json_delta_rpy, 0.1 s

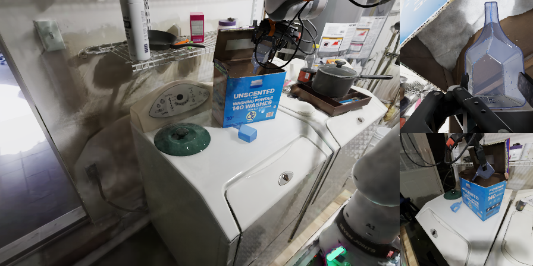R 610 -246 317, 43 -17 -89, 74 62 25, 63. Camera 6 528 555, 66 -48 -58, -59 -81 1

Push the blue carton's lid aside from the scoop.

{"arm": {"position": {"x": 0.2, "y": -0.1, "z": -10.6}, "rotation": {"roll": 3.0, "pitch": -0.6, "yaw": -5.5}, "grip": 0.26}}
